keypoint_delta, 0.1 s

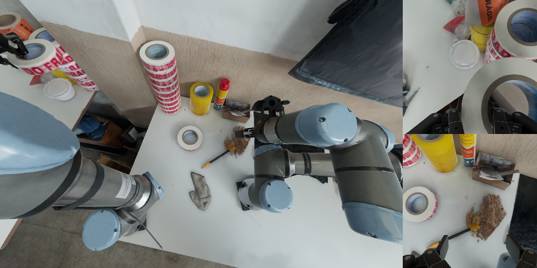R 225 481 208, -5 94 34, 99 0 15, 87. L -650 394 433, -24 94 24, 71 0 70, 38. Camera 751, 6 92 38, 100 -7 0

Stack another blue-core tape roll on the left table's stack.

R500500500504500500495500499 L426478564473500474526500527
